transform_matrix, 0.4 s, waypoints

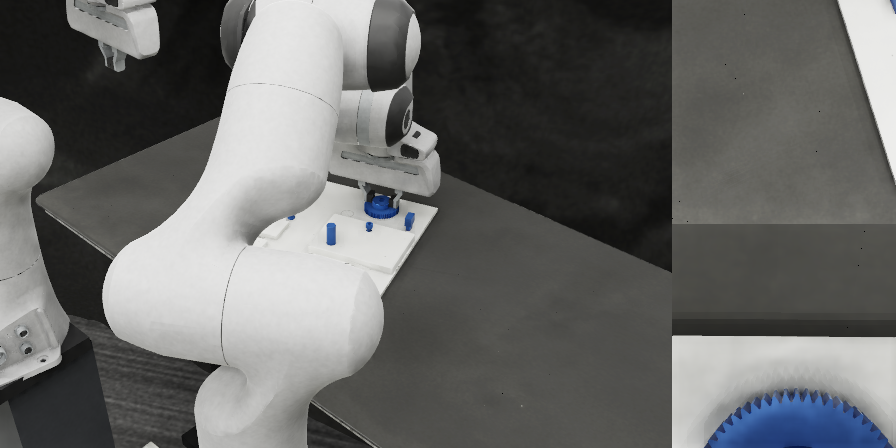R 611 71 32, 1 0 -100, 29 -96 0, 33. L 325 400 290, -5 1 -100, -2 -100 -1, 0. Camera -382 -705 840, 62 55 -57, 66 -75 0
right matrix: 0.957 0.291 0.007 0.611 0.290 -0.957 0.003 0.071 0.007 -0.001 -1.000 0.032; gripper: 0.033
left matrix: 0.999 -0.020 -0.048 0.325 -0.019 -1.000 0.011 0.400 -0.048 -0.010 -0.999 0.290; gripper: 0.000

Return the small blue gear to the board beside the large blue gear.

right matrix: 0.957 0.291 0.002 0.609 0.291 -0.957 -0.003 0.071 0.001 0.003 -1.000 0.044; gripper: 0.050
left matrix: 0.999 -0.019 -0.047 0.325 -0.019 -1.000 0.011 0.400 -0.048 -0.010 -0.999 0.290
